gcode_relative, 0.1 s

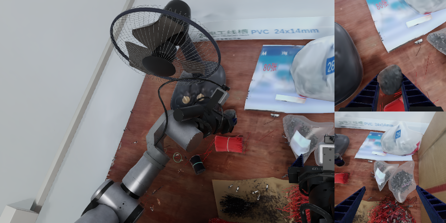R 435 -214 225, 79 14 -59, 18 -98 1, 103. L 573 81 80, 60 -26 -76, -40 -92 0, 39. Camera 174 -180 984, 35 46 -82, 31 -88 -36

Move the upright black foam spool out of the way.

T2 G91 G1 X2.0 Y-4.2 Z-11.8 A-0.4 B0.1 C0.0 S0.0
